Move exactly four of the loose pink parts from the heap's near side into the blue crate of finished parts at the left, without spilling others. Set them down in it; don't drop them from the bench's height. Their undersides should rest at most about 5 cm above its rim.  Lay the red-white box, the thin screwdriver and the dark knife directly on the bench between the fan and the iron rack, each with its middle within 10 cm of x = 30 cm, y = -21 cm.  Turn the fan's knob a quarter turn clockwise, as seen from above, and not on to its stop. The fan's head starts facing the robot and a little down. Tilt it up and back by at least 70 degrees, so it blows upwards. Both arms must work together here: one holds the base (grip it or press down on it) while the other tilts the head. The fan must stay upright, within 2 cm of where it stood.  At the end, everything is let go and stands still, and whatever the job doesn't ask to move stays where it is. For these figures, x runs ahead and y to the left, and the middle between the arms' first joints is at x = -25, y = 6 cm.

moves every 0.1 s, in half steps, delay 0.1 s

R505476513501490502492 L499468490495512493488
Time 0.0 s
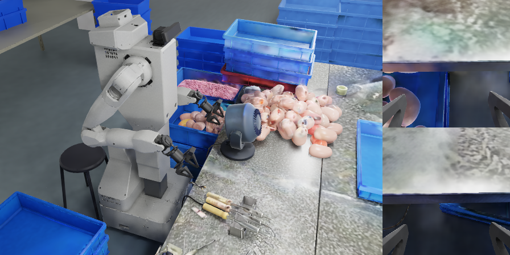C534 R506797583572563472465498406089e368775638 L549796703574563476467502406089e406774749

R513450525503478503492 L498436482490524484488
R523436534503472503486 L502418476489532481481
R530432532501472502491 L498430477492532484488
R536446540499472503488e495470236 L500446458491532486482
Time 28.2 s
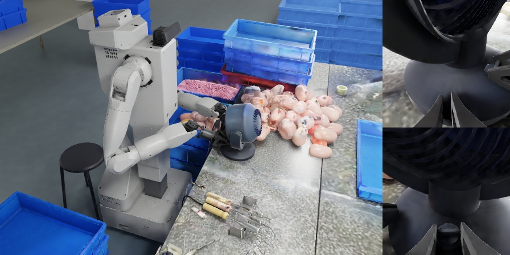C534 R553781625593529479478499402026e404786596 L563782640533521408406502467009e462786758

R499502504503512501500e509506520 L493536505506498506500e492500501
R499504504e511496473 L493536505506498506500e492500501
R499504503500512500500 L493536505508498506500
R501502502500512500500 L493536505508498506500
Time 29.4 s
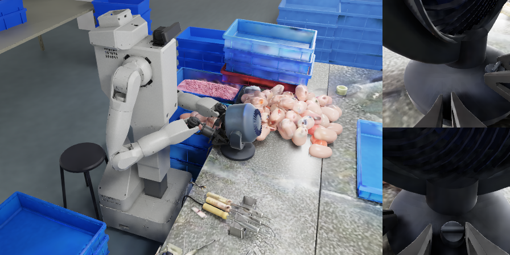C534 R553781626589529464463499407036e406789606 L563782640533521408406502466009e462786758

R496468499500494500500 L492536503506498506500
R496474499 L492536503506498506500
R501484496 L493536505508498506500
R501496497 L493536505508498506500
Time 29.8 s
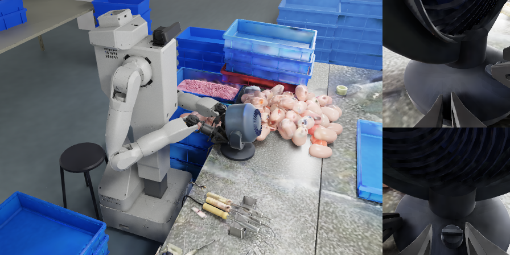C534 R552777626590529467465499406036e406789605 L563782640533521408406502466009e462786758

L493536505506498506500
L492536503506498506500
L492536503506498506500
L493536505508498506500
L493536505508498506500
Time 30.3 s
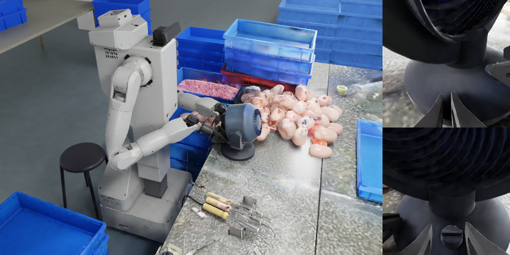C534 R552777626590529467465499406036e406789605 L563782640533521408406502466009e462786758

L493536505508498506500
L492536503506498506500
L492536503506498506500
L492536503508498506500
L493536505508498506500
L493536505506498506500
L492536503506498506500
L492536503506498506500
L493536505508498506500
L493536505508498506500
L493536505506498506500
L492536503506498506500
L492536503508498506500
L493536505508498506500
L493536505508498506500
L492536503506498506500
L492536503506498506500
L493536505508498506500
L493536505508498506500
L493536505506498506500
L492536503506498506500
L492536503506498506500
L493536505508498506500
L493536505508498506500
L493536505508498506500
L492536503506498506500
L492536503506498506500
L493536505506498506500
L493536505508498506500
L493536505508498506500
L493536505506498506500
L492536503506498506500
L492536503506498506500
L493536505508498506500
L493536505508498506500
L493536505508498506500
R480490503499484496493 L492536503506498506500
R459480504500468494493 L492536503506498506500
R442470498497460492490e423460409 L492536503506498506500
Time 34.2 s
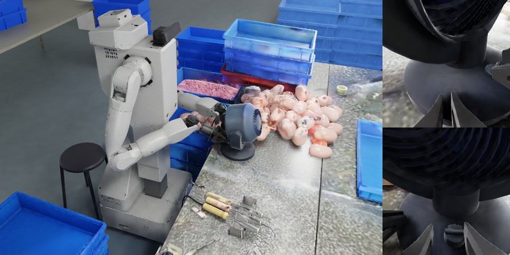C534 R551776627592529473472500404031e404787601 L563782640533521408406502466009e462786758

R439470496495460493494e423452409 L493536505508498506500
R455484499496478495500 L493536505508498506500
R469460509498478494491 L493536505508498506500
R475426513502472493491 L492536503506498506500
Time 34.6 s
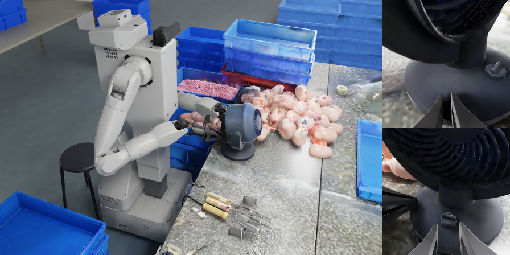C534 R541772627597525494494499400021e393780585 L563782640533521408406502466009e462786758

R483390512499472492489 L492536503506498506500
R498378505497480491495 L492536503506498506500
R509376514499482492495 L493536505508498506500
R510376511501484491500e564514494 L493536505508498506500
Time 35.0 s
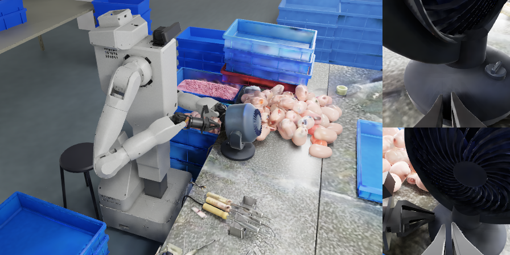C534 R539756629597522509510500400007e395777576 L563782640533521408406502466009e462786758

R524398496500490494495e570516498 L493536505506498506500
R535418485502496495500 L492536503506498506500
R539442484 L492536503506498506500
R541460483 L493536505508498506500
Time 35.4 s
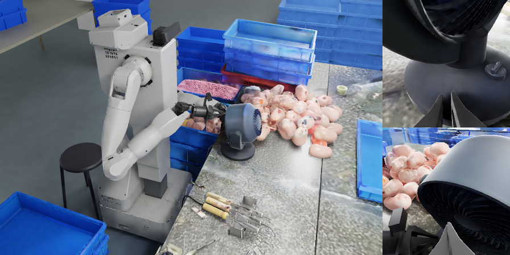C534 R544735629597519517517500402000e409779575 L563782640533521408406502466009e462786758

R538466488499500503500e569494479 L493536505508498506500
R536462489498500505500e580490474 L493536505508498506500
R543450483495502504500 L492536503506498506500
R545452484497502503500 L492536503506498506500
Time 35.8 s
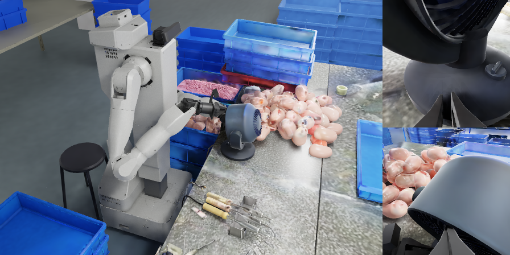C534 R551730627596523518519500402000e422779573 L563782640533521408406502466009e462786758

R548458481499502504500e585480476 L492536503506498506500
R550464480499502504500e579470461 L493536505508498506500
R553470475496502506500 L493536505508498506500
R556474473496504506500 L493536505509498507500
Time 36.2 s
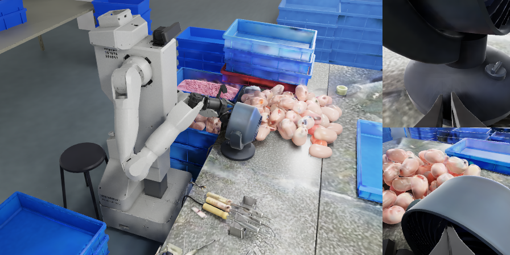C534 R559724624594528519519501402000e437776569 L563782640533521408406502466009e462786758

R557484475498504505500e563466469 L493536505506498506500
R557492475496502506500e555458457 L492536503506498506500
R537494478495502504500 L492536503506498506500
R533500480497504503500 L493536505508498506500
